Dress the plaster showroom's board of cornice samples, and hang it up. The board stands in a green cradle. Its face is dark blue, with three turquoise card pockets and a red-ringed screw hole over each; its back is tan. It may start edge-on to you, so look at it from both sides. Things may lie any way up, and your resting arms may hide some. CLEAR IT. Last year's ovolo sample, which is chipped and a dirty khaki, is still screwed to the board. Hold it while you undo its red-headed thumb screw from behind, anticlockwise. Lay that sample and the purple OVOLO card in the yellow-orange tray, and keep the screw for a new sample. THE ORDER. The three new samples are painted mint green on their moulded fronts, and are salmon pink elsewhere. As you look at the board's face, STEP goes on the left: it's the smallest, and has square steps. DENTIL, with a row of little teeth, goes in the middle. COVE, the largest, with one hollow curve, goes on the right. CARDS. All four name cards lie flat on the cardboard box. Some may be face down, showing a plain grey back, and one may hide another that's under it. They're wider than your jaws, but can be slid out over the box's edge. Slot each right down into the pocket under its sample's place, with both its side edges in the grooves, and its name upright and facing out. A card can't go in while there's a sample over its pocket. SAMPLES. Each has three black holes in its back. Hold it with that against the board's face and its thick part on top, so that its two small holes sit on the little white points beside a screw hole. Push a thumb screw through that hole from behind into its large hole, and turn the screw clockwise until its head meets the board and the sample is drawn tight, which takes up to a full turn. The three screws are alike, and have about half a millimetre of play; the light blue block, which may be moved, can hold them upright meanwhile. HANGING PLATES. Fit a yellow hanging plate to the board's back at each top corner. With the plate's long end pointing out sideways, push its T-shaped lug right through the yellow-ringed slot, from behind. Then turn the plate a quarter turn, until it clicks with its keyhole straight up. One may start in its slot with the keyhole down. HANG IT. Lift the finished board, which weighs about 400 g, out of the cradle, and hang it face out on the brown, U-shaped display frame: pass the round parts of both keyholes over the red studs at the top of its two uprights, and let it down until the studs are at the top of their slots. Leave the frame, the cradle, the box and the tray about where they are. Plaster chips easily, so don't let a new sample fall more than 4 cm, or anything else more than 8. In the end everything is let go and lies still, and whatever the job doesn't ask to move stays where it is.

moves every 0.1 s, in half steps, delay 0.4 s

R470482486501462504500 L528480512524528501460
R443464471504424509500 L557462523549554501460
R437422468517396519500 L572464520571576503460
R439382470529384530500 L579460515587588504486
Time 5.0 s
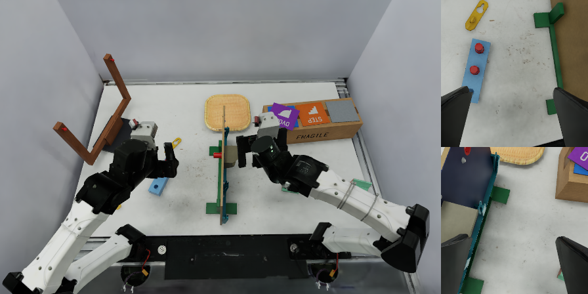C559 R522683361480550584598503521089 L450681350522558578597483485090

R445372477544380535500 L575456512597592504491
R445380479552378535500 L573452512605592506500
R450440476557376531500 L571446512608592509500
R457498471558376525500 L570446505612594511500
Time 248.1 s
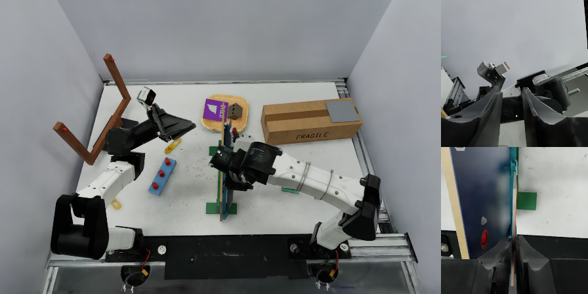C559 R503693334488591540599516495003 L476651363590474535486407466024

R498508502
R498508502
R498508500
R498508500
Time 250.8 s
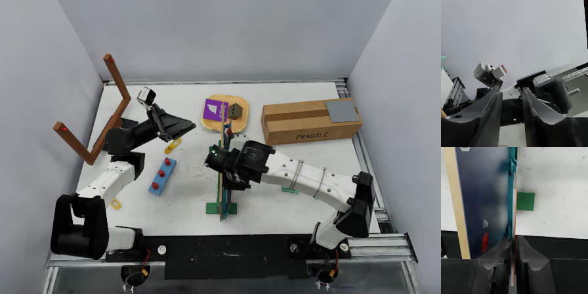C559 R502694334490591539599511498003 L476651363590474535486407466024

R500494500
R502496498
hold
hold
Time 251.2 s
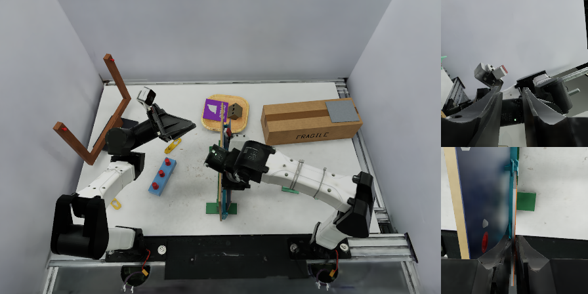C559 R502694334489591539599512499003 L476651363590474535486407466024

hold
hold
hold
hold
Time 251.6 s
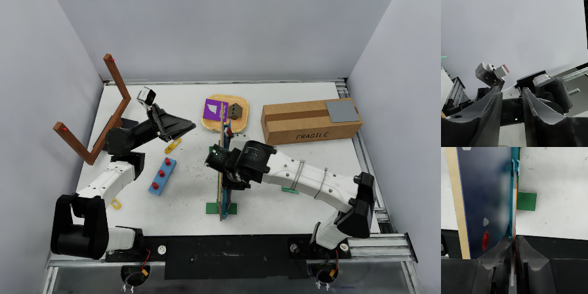C559 R502693334489591540599513499003 L476651363590474535486407466024

R498502500
hold
R496506501
R494510501498502498498
R492512500497500495498
R489516502
R489516502
R492514500
R492510500
R494510501
R494510501
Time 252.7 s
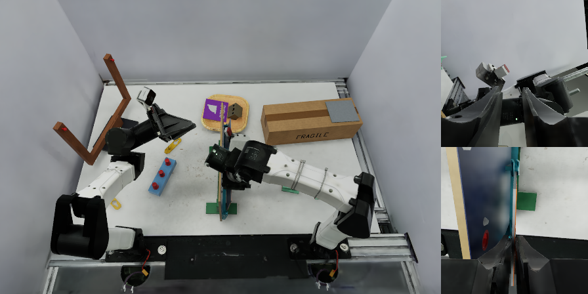C559 R502693334489591540599513499003 L476651363590474535486407466024

R494510501
R494510501
R494508501
R496502501
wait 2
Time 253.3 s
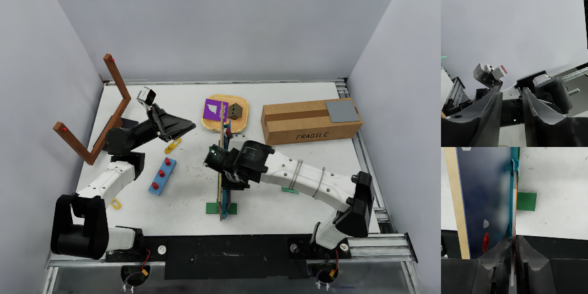C559 R502694334490592539599511499003 L476651363590474535486407466024

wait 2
R491506502503502507498
R485516505504502511498
R485526503504502513498
R485534503506502513498
R485526503506502513498
R490516500504502513498
R494516501502502511498
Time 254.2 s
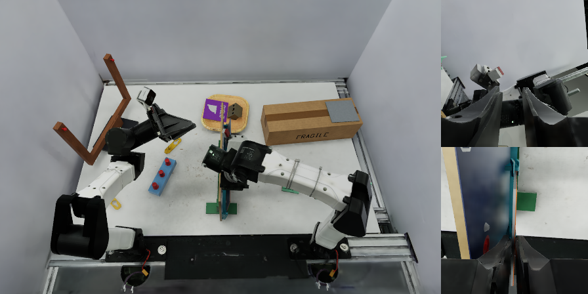C559 R501696334491592538599511498003 L476651363590474535486407466024

R496518499502502511498
R498520498502502509498
R501520496503502507498
R503514496501500506498
